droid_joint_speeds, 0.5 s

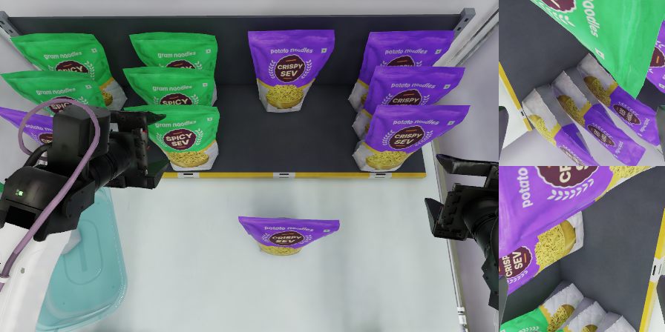R joints -11 77 91 -59 4 81, 352 -349 328, 69 -20 -69, -71 -2 -70, 84. L joints -16 99 114 -65 -2 -102, 421 162 329, 63 -13 -76, 77 1 64, 85. Camera 181 -22 902, 32 2 -95, 2 -100 -1

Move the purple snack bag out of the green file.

[0.00, 0.00, 0.00, 0.00, 0.00, 0.00, 0.00, 0.33, 0.04, 0.15, -0.10, -0.46, 0.51, 0.00]
